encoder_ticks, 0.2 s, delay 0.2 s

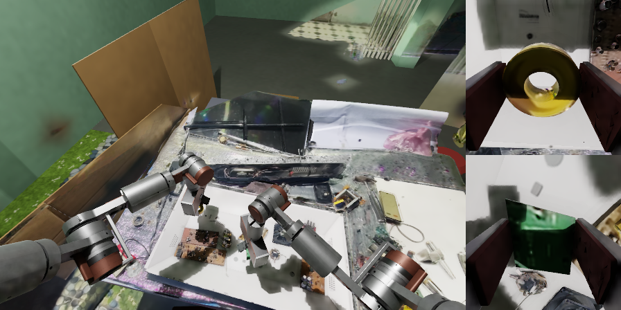R joints 129 -95 -134 -64 23 96 -65, 380 -75 68, 1 1 -100, 96 28 1, 40. L joints -126 -102 144 -48 -22 80 56, 556 137 90, 0 0 -100, -97 23 0, 46. Torso joints 140. Base. Camera 62 -2 922, 70 -1 -72, -1 -100 0
3520,964,526,1324,2309,3140,1313,40,613,886,3685,1498,1796,2963,2680,46,140,0,0,2048

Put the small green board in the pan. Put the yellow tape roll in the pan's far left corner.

3516,962,521,1350,2307,3113,1308,0,613,871,3685,1560,1798,2915,2691,1,140,0,0,2048
